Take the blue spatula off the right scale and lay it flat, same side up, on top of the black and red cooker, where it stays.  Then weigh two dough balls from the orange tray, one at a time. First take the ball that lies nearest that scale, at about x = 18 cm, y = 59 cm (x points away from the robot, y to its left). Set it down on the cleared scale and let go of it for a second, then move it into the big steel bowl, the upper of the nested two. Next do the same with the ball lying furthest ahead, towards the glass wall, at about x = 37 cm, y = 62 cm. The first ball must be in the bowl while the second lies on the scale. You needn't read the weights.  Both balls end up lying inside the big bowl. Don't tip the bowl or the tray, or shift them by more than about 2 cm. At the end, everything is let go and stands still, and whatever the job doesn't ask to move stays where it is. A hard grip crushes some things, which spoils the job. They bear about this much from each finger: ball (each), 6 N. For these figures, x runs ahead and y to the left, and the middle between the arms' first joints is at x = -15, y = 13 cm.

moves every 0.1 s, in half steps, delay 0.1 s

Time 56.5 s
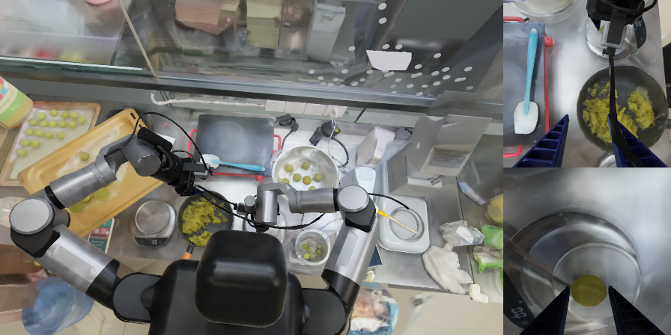C570 R510792298496600501527500596046e566690287 L457740319552585495490500400047e376667278

hold
R502502500500500500495
R500500500500500500495
R500500500500500500495
R500500500500500500495
R500500500500500500495
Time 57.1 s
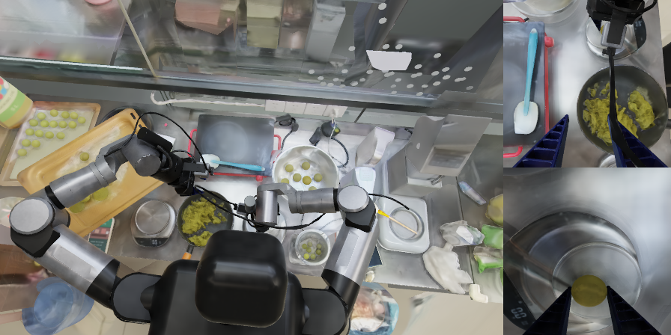C570 R510792298496600501527500596039e566690287 L457740319552585495490500400047e376667278

R500500500500500500495
R500500500500500500495
R500500500500500500495
R500500500500500500495
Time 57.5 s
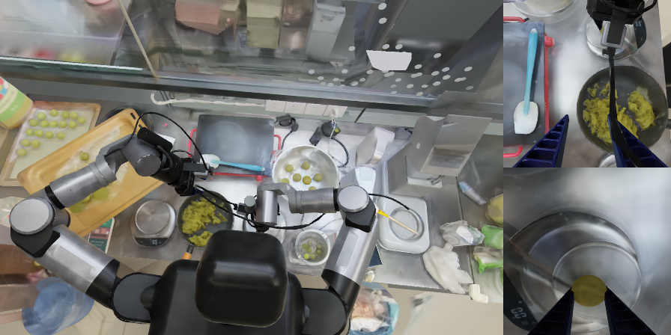C570 R510792298496600501527500596033e566690287 L457740319552585495490500400047e376667278

R500500500500500500495
hold
hold
hold
